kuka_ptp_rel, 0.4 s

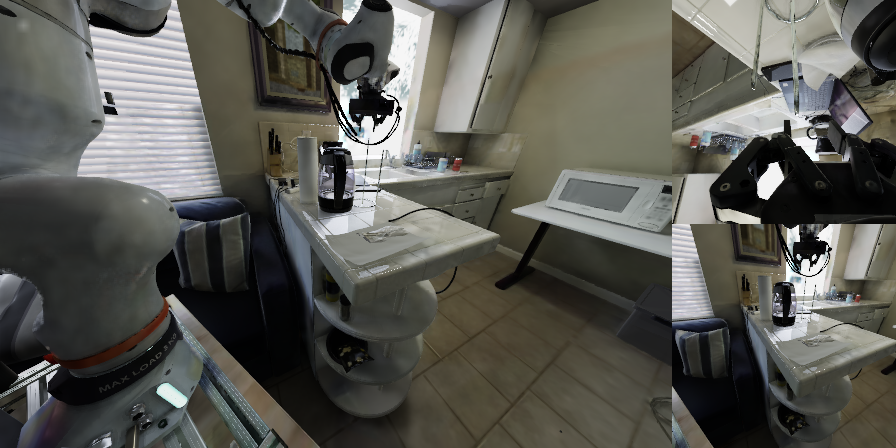R joints 34 14 -43 -93 50 136 -58, 769 3 316, 64 33 -69, -44 90 2, 49. Camera 26 -373 288, 75 51 -42, 57 -82 3

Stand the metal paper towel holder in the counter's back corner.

PTP_REL {A1 -0.15, A2 -0.07, A3 0.16, A4 0.10, A5 -0.28, A6 -0.18, A7 0.16}
GRIP(48.2)
